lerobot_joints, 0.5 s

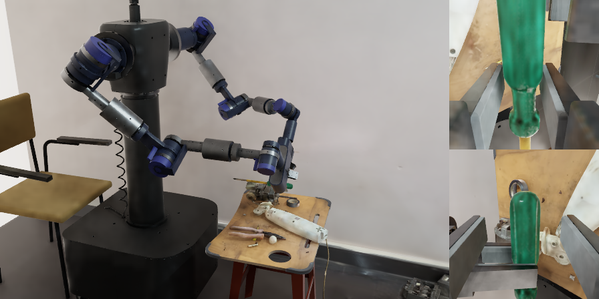R joints 137 -97 -63 -48 22 87 -1, 595 -35 193, 3 70 -72, 2 -72 -70, 50. L joints 42 94 -61 -53 -53 70 -36, 555 -13 175, -3 -66 -75, -1 -75 67, 23. Camera 947 -1673 937, -33 88 -34, 94 35 0
{"right_j1.pos": 136.9, "right_j2.pos": -96.8, "right_j3.pos": -62.5, "right_j4.pos": -47.6, "right_j5.pos": 22.1, "right_j6.pos": 87.2, "right_j7.pos": -0.6, "right_grip.pos": 55, "left_j1.pos": 42.5, "left_j2.pos": 94.2, "left_j3.pos": -61.2, "left_j4.pos": -52.7, "left_j5.pos": -53.2, "left_j6.pos": 70.3, "left_j7.pos": -35.7, "left_grip.pos": 26}

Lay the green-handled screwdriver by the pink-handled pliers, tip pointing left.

{"right_j1.pos": 136.7, "right_j2.pos": -96.1, "right_j3.pos": -62.3, "right_j4.pos": -50.5, "right_j5.pos": 22.2, "right_j6.pos": 90.0, "right_j7.pos": 0.7, "right_grip.pos": 45, "left_j1.pos": 42.5, "left_j2.pos": 94.4, "left_j3.pos": -61.3, "left_j4.pos": -53.6, "left_j5.pos": -54.5, "left_j6.pos": 69.6, "left_j7.pos": -34.2, "left_grip.pos": 11}
